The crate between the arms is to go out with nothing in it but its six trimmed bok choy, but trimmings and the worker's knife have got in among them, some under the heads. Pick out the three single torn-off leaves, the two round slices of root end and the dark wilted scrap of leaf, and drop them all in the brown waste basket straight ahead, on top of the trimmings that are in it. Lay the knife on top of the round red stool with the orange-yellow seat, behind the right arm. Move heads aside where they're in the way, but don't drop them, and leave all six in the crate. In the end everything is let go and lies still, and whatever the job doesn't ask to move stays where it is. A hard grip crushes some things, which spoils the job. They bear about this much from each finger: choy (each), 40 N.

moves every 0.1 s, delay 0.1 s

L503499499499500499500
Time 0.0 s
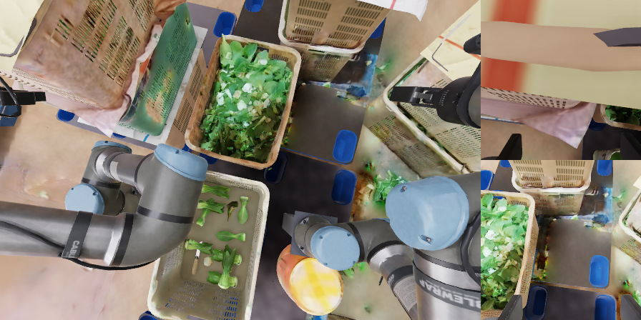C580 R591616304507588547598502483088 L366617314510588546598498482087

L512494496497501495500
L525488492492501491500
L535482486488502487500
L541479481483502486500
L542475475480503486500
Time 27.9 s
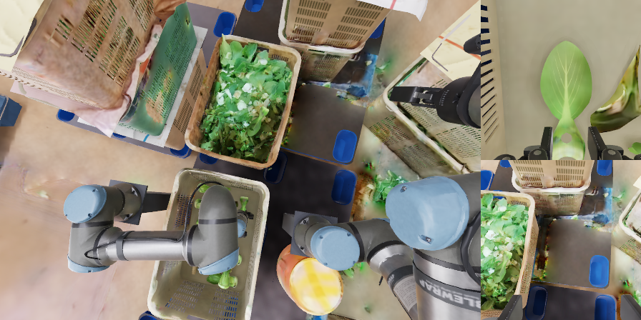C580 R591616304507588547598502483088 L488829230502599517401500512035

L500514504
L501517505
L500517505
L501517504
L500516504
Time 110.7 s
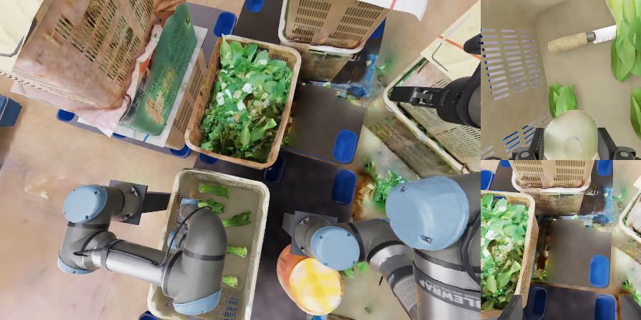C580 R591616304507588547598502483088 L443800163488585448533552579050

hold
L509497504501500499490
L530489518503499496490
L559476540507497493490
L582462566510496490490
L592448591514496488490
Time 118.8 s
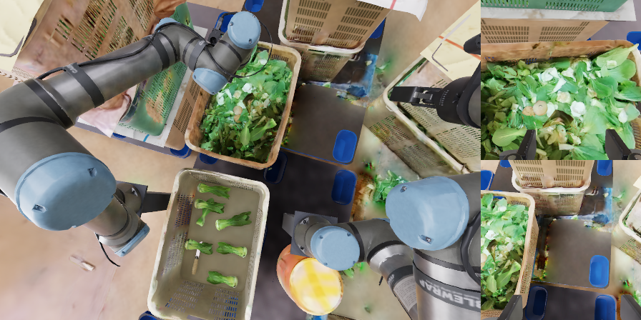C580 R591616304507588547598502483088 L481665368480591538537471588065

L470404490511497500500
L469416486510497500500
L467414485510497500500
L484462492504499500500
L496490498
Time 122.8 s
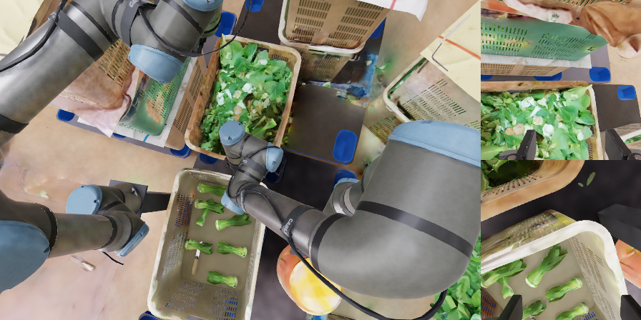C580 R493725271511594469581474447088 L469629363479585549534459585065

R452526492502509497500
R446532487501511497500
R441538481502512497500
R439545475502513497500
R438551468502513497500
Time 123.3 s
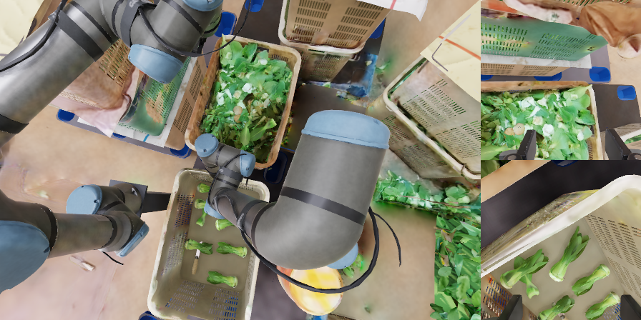C580 R467741264509595470568472433088 L469629363479585549534459585065

R440556461501514497500
R443560455501515497500
R448564449500516496500
R455567445500515496500
R463569441500515496500
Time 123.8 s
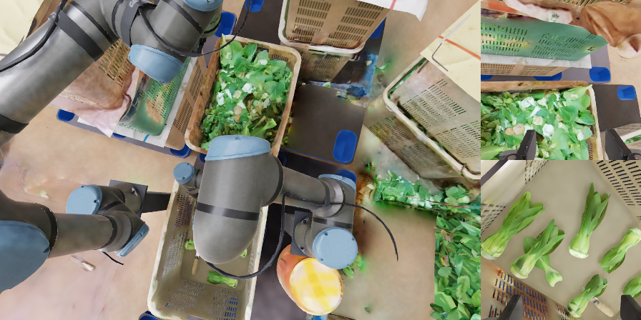C580 R441769243508595469549470418088 L469629363479585549534459585065

R471569440500515496500
R479568440499515496500
R487565442499513496500
R495562445499512497500
R500557450499511497500
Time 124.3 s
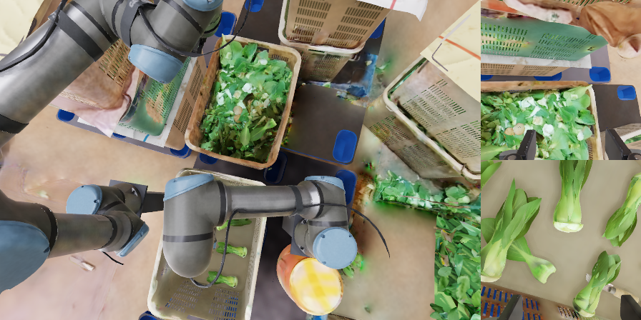C580 R432800216506594467528467410088 L469629363479585549534459585065

R505551456499510497500
R507543463499508497500
R508535470499507497500
R506525479499505498500
R504515487499503499500
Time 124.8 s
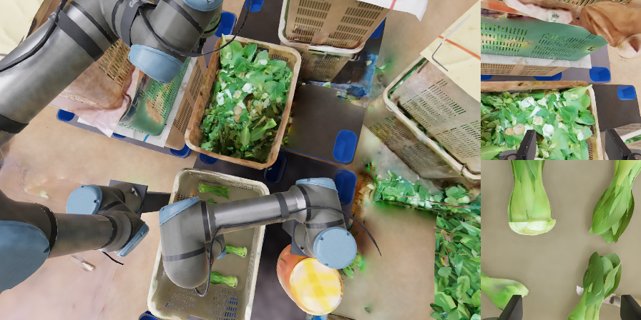C580 R435819200506593465514465408088 L469629363479585549534459585065

R502506494
R501502498
hold
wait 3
R498500498502501499500
R493501493506504498500
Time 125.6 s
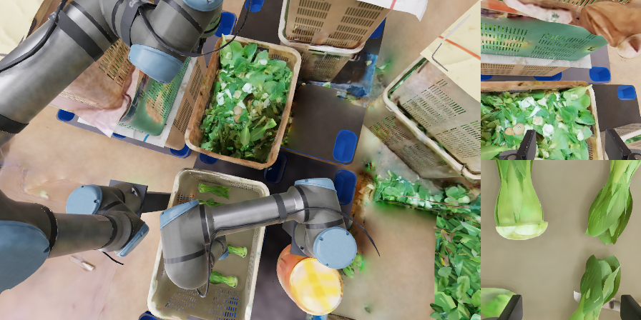C580 R435820199505593465513464408088 L469629363479585549534459585065

R487502486511508498500
R479501478515512499500
R475499472517515501500
R471495467518517503500
R472492465516517506500
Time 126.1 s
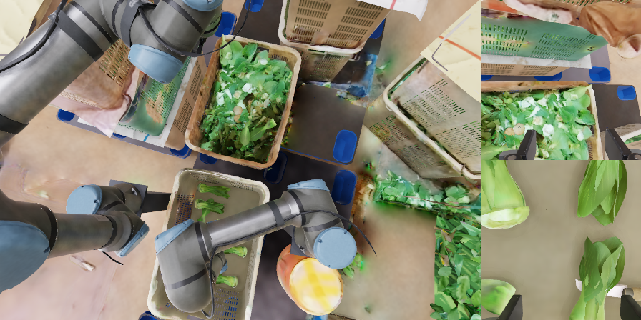C580 R427821189502599486494486401088 L469629363479585549534459585065

R474490466514515507500
R480490471510512507500
R486491480507508505500
R493495491503504503500
R497497498
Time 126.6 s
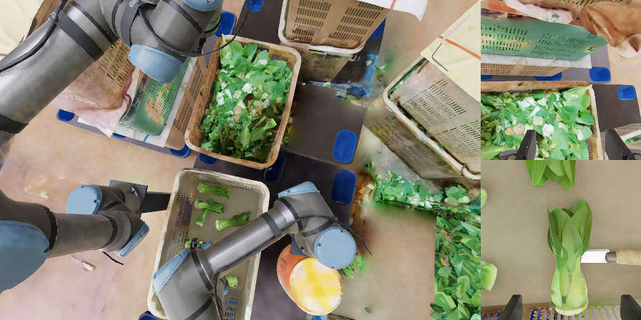C580 R419818178492600502478500402088 L469629363479585549534459585065

R498498500
hold
hold
hold
R499505500500499500480
R499511500500498500480
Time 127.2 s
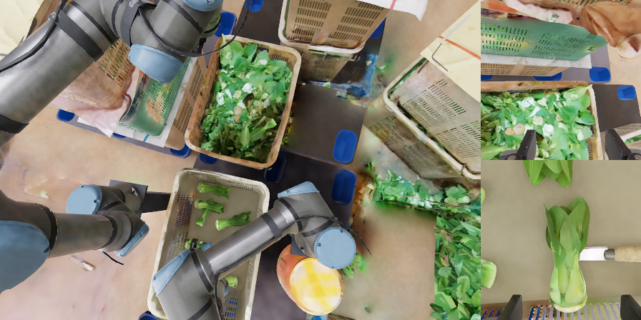C580 R419818178492600502478500402087 L469629363479585549534459585065

R499517501500498500482
R500518501
R500518501500499500500
R500516501
R500516501
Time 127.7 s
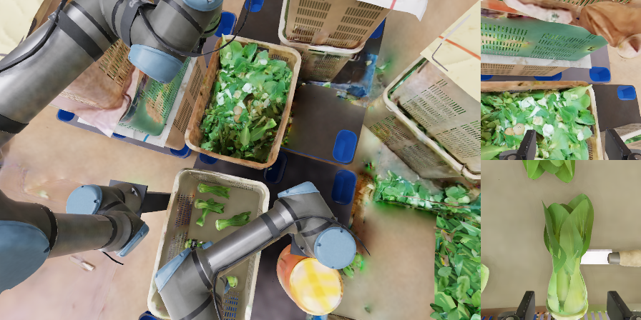C580 R418825178491600502480500402068 L469629363479585549534459585065

R500516501
R500518501
R500518501
R500518501
R500518501
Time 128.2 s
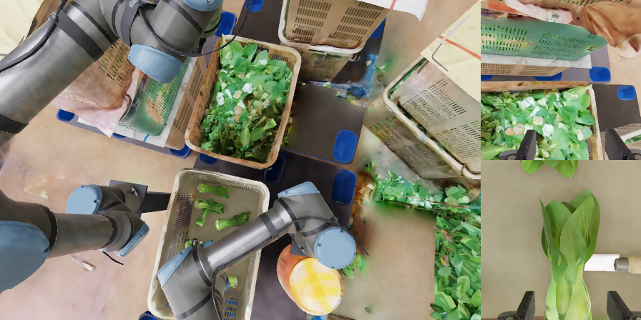C580 R418832178491600502480500402068 L469629363479585549534459585065

R500518501
R500517501
R500512500
R500511501
R501511501
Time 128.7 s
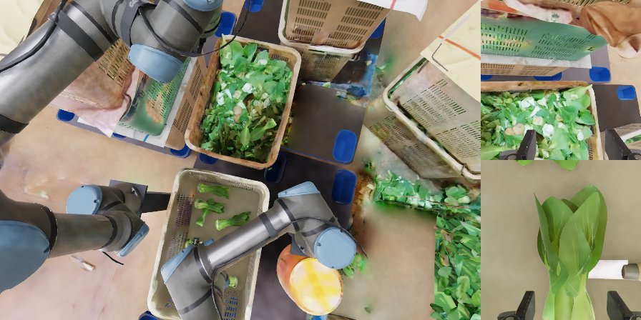C580 R417838178491600502480500402068 L469629363479585549534459585065

R501512501
R501510501
R501509501
R502508501
R502507500
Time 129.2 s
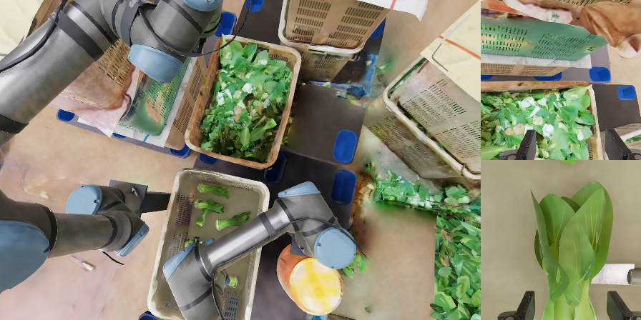C580 R417842178491600502480500402068 L469629363479585549534459585065

R502504501
R501501500
R502500500500499499460
R502500500500499500460
R501500500500499500460
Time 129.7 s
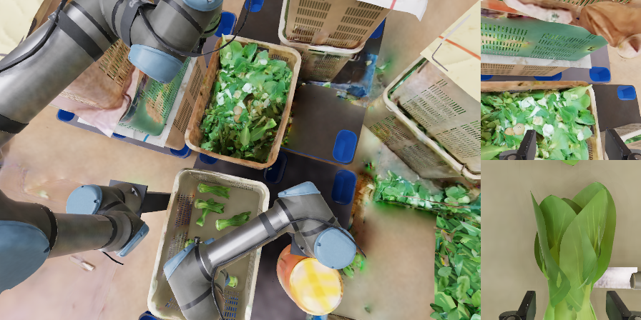C580 R417843178492600502481500402051 L469629363479585549534459585065

R499500500500500500460
R500500500500500500460
R500500500500500500460
R500500500500500500460
hold
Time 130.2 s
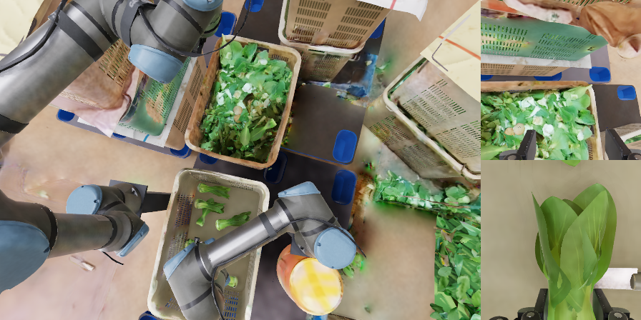C580 R417843178492600502481500402044 L469629363479585549534459585065

hold
hold
hold
R500494500
R501488500
R501483500
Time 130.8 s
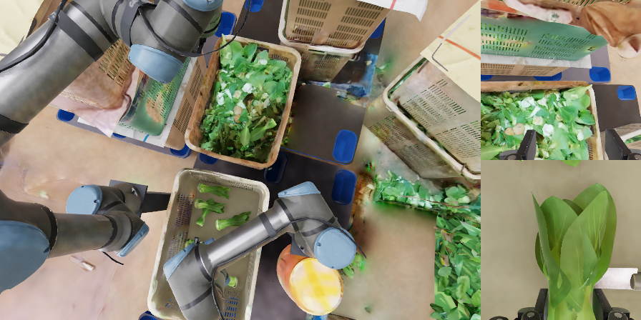C580 R417841178492600502481500402044 L469629363479585549534459585065

R501483499
R500489499
R500495499
hold
hold
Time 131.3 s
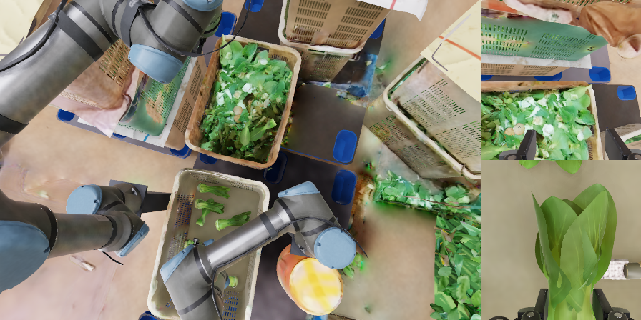C580 R418837178492600502481500402044 L469629363479585549534459585065

hold
R502500505
R504502510500498500490
R505503515
R506504516500497500490
R506504513
R506504513
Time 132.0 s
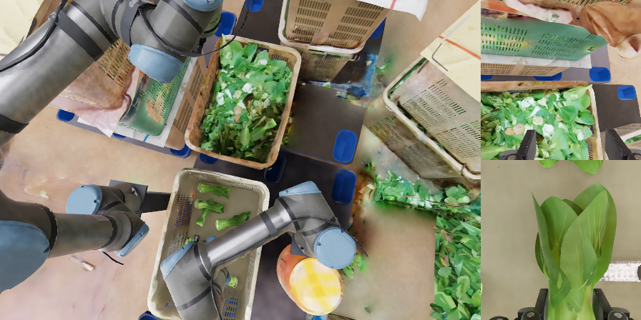C580 R419837184491600501484500401044 L469629363479585549534459585065

R506504513500498500490
R508505517
R508505516500497500490
R506504513
R506507511500498499490
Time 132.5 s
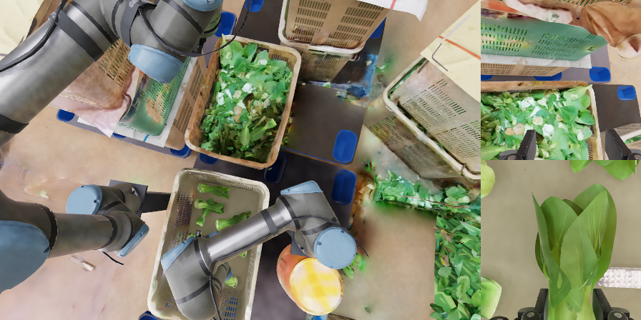C580 R421838189491600501487500401044 L469629363479585549534459585065

R506510511
R506512512500498499490
R503508507500499500514
R502504503500499500514
R501502501500500500514
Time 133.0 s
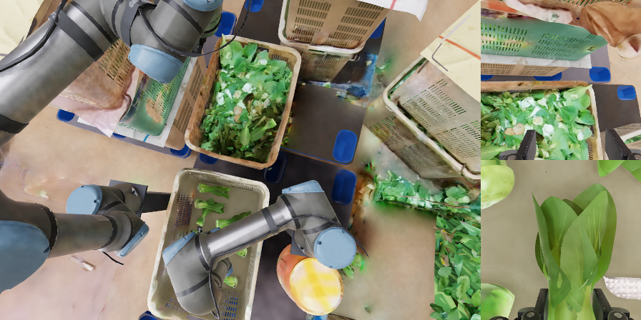C580 R423841193491600501489500401049 L469629363479585549534459585065

R502502501500500500508
R502502501
R502502501
R502501501
hold
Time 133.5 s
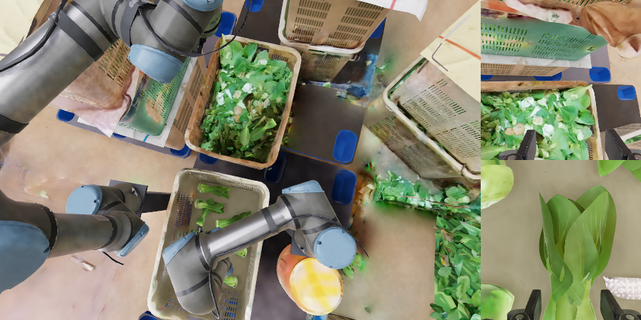C580 R423842193491600501489500401057 L469629363479585549534459585065

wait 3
R501495500
R501489500
R500483500
R498481498
R499481498
R499482498
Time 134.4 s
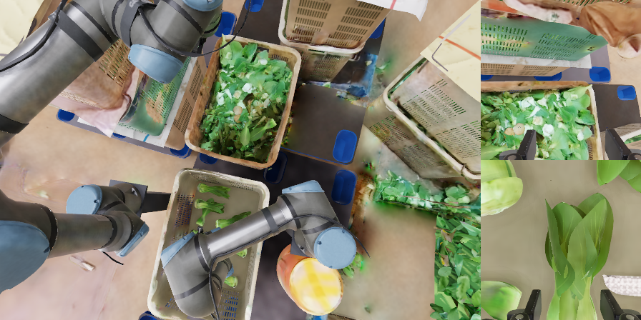C580 R424836193492600501489500401057 L469629363479585549534459585065

R498482498
R498482498
R498481498
R499482499
R499482499
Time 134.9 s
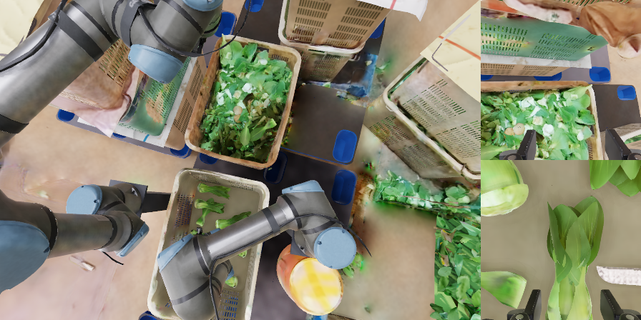C580 R425829193492600501489500401057 L469629363479585549534459585065

R500483499
R499488499
R498494498
R497498498
R498498499
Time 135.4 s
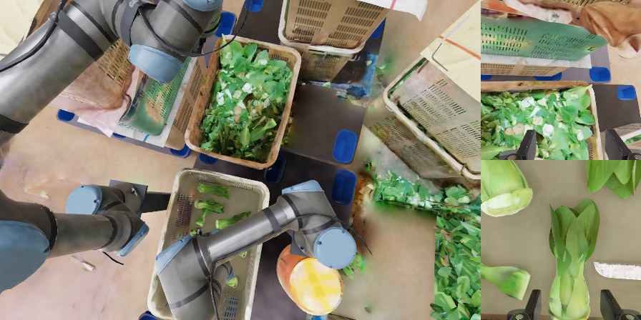C580 R425825193492600501489500401057 L469629363479585549534459585065

R497498499
R498498499
R498498499
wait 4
R500500499500498500500
R498500495501494500500
R497500489501489499500
R495500483502483499500
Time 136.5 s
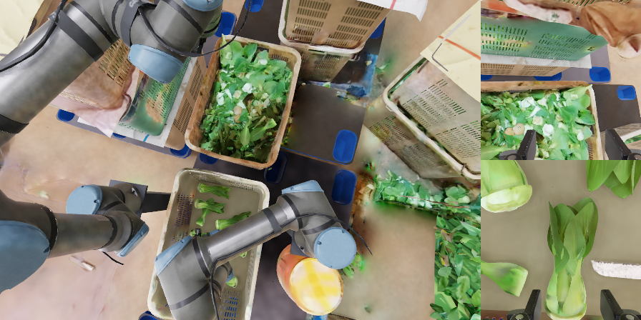C580 R424824191492600501495501400057 L469629363479585549534459585065

R493499479502478499500
R492498474502474499500
R491498471502471499500
R492498467502468499500
R492497465502465499500
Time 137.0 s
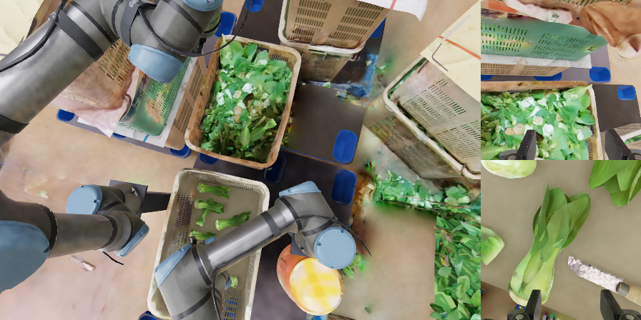C580 R421824180493600501536504407057 L469629363479585549534459585065

R493496464503464499500
R493496463503464499500
R494496464503465499500
R494496465502466499500
R496496466502468499500
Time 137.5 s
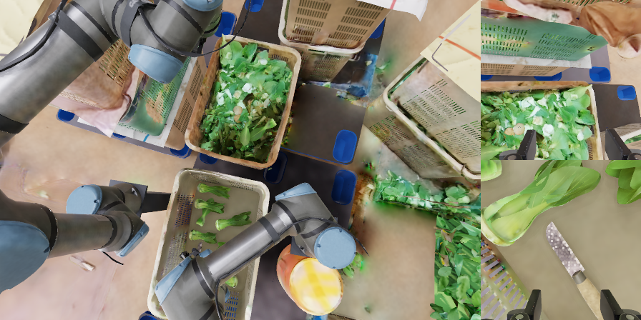C580 R418822163494600502580506441057 L469629363479585549534459585065

R497496469502471499500
R498496472501475499500
R498496477501479499500
R499497483501484500500
R499498490501490500500
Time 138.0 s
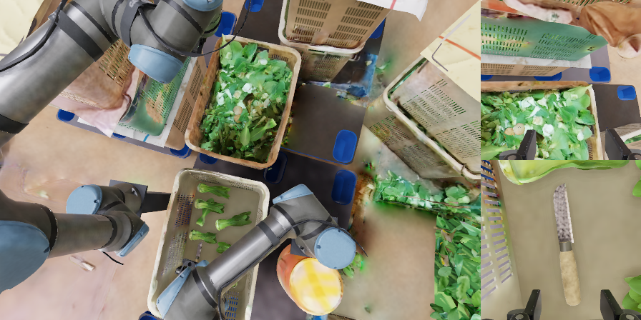C580 R417820152494600501596506473057 L469629363479585549534459585065

R499500496500496500500
R499500498
hold
hold
hold
R500506501500499499487
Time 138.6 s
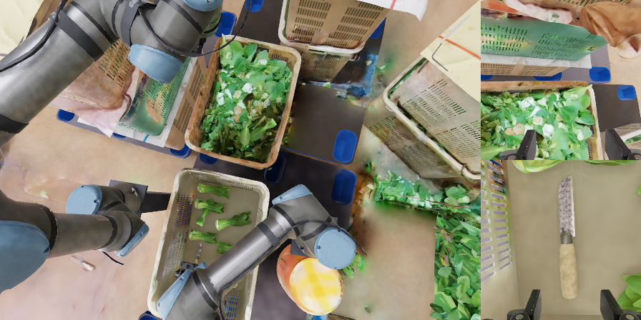C580 R417820150494600501598506479057 L469629363479585549534459585065

R500512503500499499487
R500517504500498498488
R501518505
R501518504500498498500
R502518505
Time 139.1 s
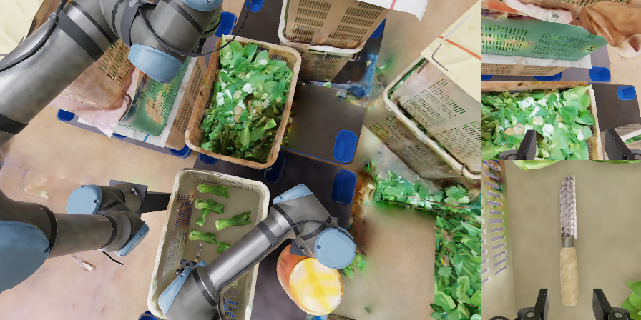C580 R416826151496600501598504481044 L469629363479585549534459585065

R501517503
R501518503
R500518501
R501518501
R501518501
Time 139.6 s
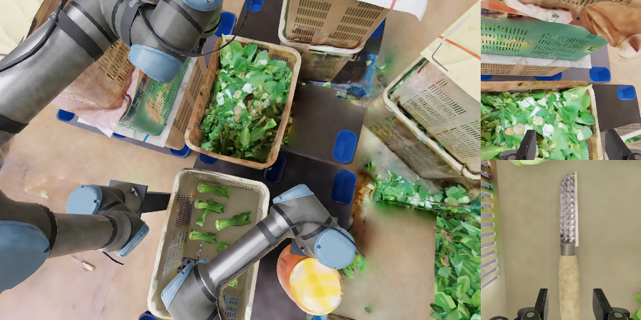C580 R416833152497600501598503482044 L469629363479585549534459585065

R501518501
R501518501
R501518501
R501518502
R501518501
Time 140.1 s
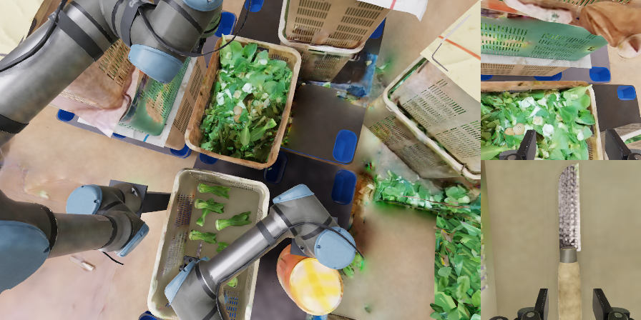C580 R416841152497600501598504482044 L469629363479585549534459585065

R501512502
R501509501
R501506501
R502508501
R502507502
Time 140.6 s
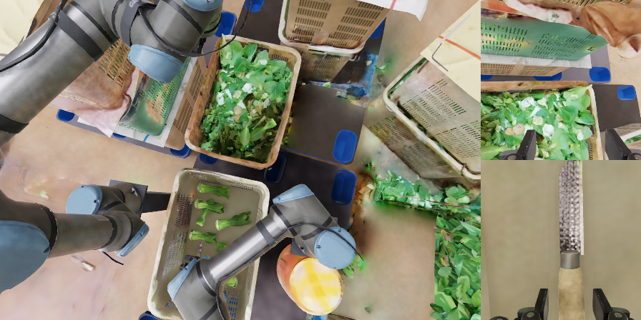C580 R416844152496600501598504482044 L469629363479585549534459585065

R502504502
R501501501
hold
hold
R501500500500499499460
R501500500500499499460
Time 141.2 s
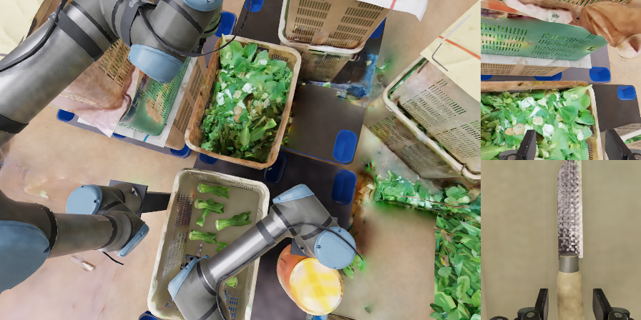C580 R416845152497600501598503482043 L469629363479585549534459585065

R500500500500500500460
R499499500500500501473
R499499500500500500475
R501500500500500500475
R500500499500500500475
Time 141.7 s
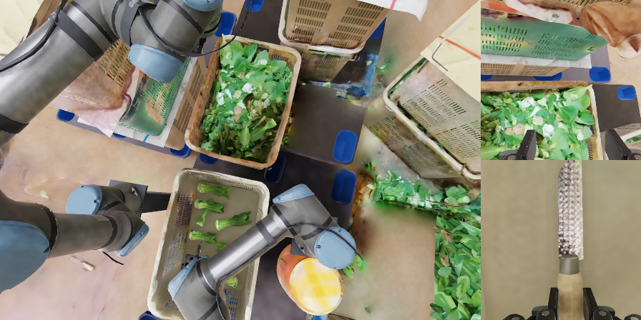C580 R416845152497600501598503483025 L469629363479585549534459585065

hold
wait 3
R500494500
R500488500
R500483500
R500483500
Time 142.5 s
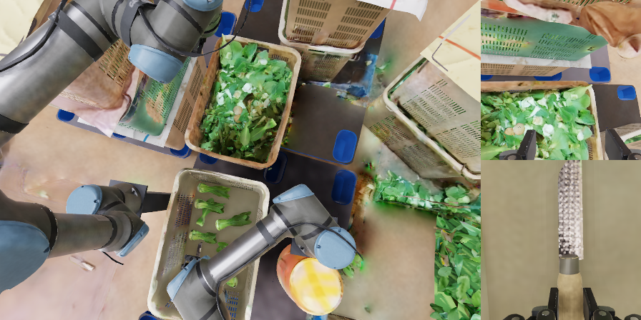C580 R416842152497600501598503482025 L469629363479585549534459585065

R501483500
R500489500
R500489499
R500488500
R501483500
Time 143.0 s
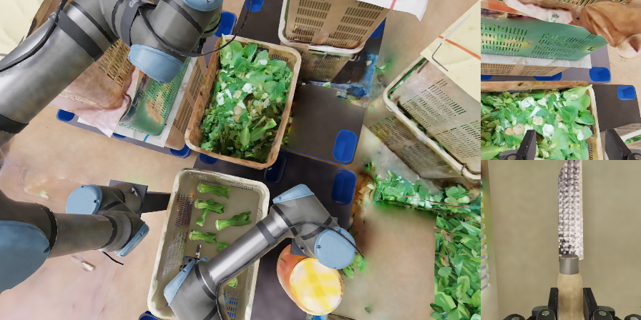C580 R416836152497600501598503483025 L469629363479585549534459585065

R501483500
R500483500
R500490500
R500496500
hold
